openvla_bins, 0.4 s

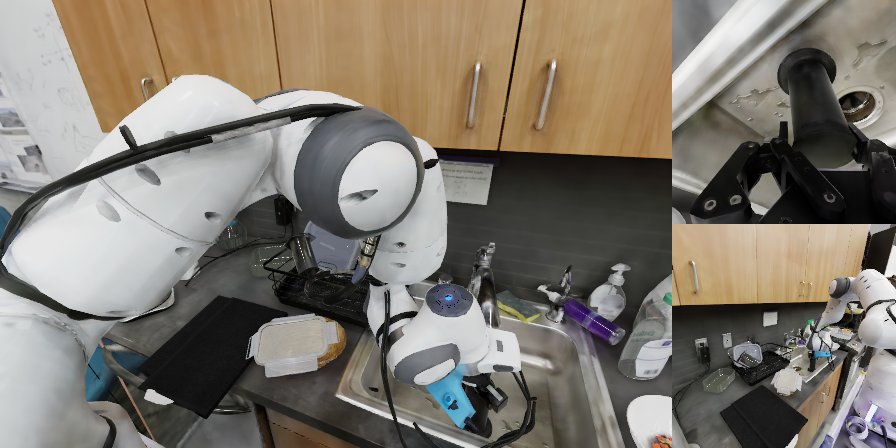R 311 363 701, 39 73 57, -44 -40 81, 59. Camera 808, -6 -89 -46

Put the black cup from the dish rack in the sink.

128 128 128 128 128 128 54
